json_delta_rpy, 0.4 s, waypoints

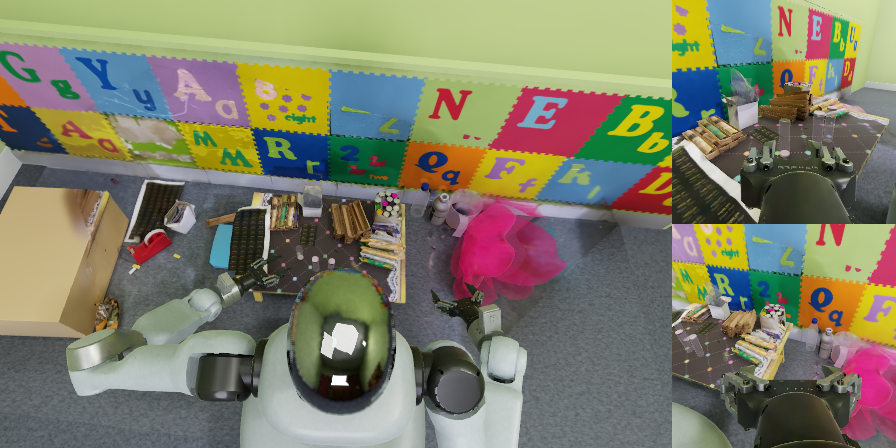R 299 -323 214, 78 22 -58, 27 -96 1, 102. L 415 183 74, 61 -74 -29, -77 -64 1, 53. Camera -116 13 1342, 48 0 -88, 3 -100 2

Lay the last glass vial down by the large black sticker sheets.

{"left": {"position": {"x": 13.7, "y": -1.1, "z": -0.1}, "rotation": {"roll": 0.7, "pitch": 0.4, "yaw": 0.6}, "grip": 0.53}}
